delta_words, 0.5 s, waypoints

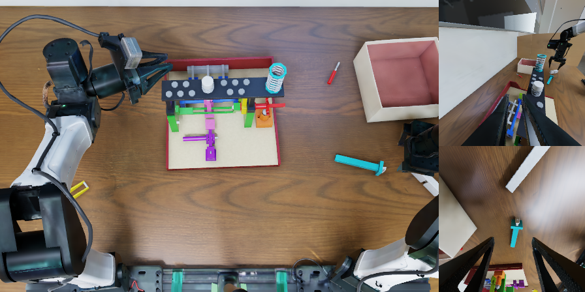R 424 802 248, -9 100 3, -18 1 -98, 60. L -106 639 394, 90 10 42, 42 -1 -91, 21. Camera 900, 0 95 32, 100 0 0

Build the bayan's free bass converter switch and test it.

R left 14 down 30 near 3 cw 6 tipleft 4 close 1 L right 0 open 1
